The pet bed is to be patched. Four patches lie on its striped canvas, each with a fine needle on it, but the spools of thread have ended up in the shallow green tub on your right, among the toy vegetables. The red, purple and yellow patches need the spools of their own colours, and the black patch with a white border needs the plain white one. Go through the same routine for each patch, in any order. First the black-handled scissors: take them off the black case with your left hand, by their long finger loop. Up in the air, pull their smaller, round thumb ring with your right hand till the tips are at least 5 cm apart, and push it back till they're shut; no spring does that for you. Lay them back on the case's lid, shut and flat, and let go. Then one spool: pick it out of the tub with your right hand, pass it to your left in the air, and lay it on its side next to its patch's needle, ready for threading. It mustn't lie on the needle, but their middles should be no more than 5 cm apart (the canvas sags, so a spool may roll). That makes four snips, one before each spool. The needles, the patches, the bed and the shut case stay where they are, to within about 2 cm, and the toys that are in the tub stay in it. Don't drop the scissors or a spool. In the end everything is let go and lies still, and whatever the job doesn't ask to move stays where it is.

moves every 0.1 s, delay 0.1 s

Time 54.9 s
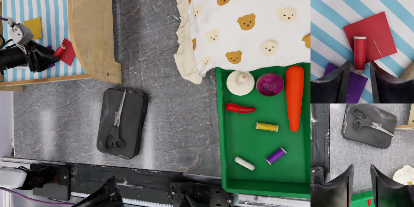C573 R444605204442577525490463592030 L370642299556572541564494423034

L500498501
L500498501
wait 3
L500495500
L500492500502500500500
L500484499503500500500
L500476499505500499500
L501463494504500500500
L502451489503499500500
L509446475499497501500
L515448461495495502500
L521464450491492503500
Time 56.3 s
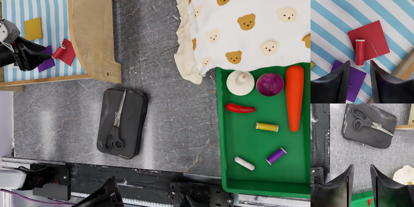C573 R444605204442577525490463592030 L371630298555570545564498424034

L522478447489490504500
L519489449489488505500
L509501460489489505500
L507509459489488505500
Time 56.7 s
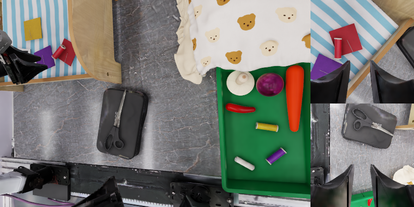C573 R444605204442577525490463592030 L380618285552573545568497427034

L508511459489487506500
L513511452489486506500
L511506461492489505500
L509507461493488505500
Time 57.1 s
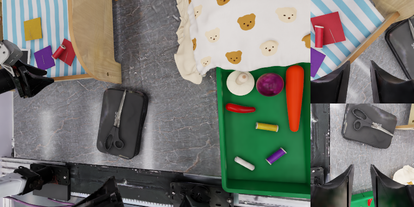C573 R444605204442577525490463592030 L386619275546578543574494433034

L507511462493486506500
L510516456491485507500
L508514463493488506500
L507515464493487506500
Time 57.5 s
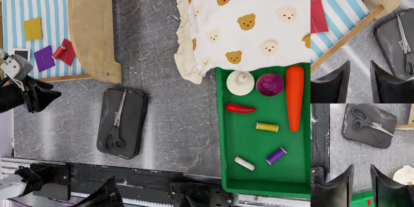C573 R444605204442577525490463592030 L392620264540581543579494439034

L504517464493486506500
L507520459493485507500
L505518464494488507500
L504519466494487507500
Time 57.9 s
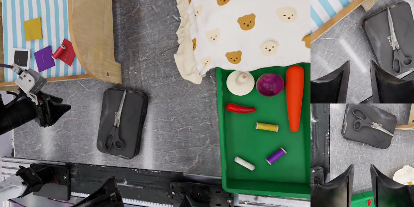C573 R444605204442577525490463592030 L398622254534584542583493445034

L502521467494486507500
L504525462494485508500
L502523467495488508500
L501524468495487508500
